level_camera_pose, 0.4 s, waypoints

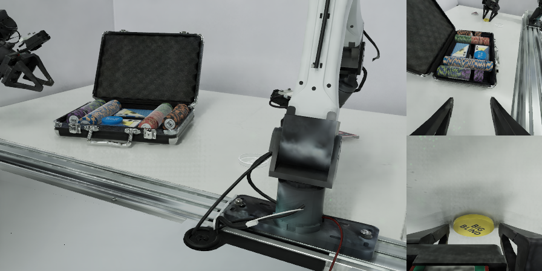R 202 304 839, -34 85 41, -77 0 -64, 64. L -390 205 983, 82 57 -5, -6 0 -100, 61. Camera 318, 0 32 95, 100 -1 0
R551576460466585541423500436064 L402551496582557495494500400061

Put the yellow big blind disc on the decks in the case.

R551577460467585540422500437046 L402551496582557495494501400062
